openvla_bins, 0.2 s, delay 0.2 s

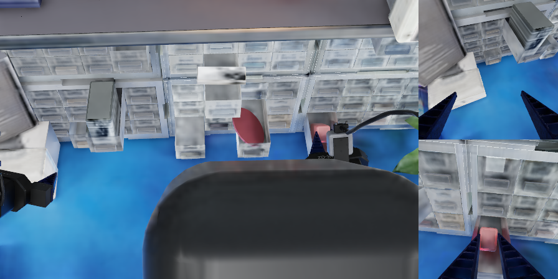R 235 -10 1045, -8 -69 72, 99 -14 -2, 29. L -316 52 880, 19 -31 93, 97 18 -14, 103. Camera 944, 0 -55 -83

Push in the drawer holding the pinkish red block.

128 128 128 128 128 128 106 128 128 128 128 128 128 255
